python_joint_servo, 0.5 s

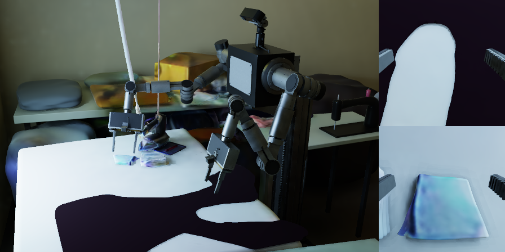R joints 160 -113 -27 -41 -35 81 -83, 612 -135 69, 24 43 -87, 91 -42 5, 92. L joints -109 -84 106 -134 -9 134 -22, 392 397 115, 29 -1 -96, -2 -100 0, 92. Camera 949 1673 850, -32 -88 -34, -94 34 0
right.servo_j([2.796, -1.968, -0.476, -0.712, -0.602, 1.412, -1.452])
right.gripper.move(0.092)
left.servo_j([-1.907, -1.470, 1.854, -2.331, -0.163, 2.335, -0.380])
left.gripper.move(0.092)

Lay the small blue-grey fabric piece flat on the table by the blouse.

right.servo_j([2.780, -1.947, -0.462, -0.663, -0.604, 1.367, -1.452])
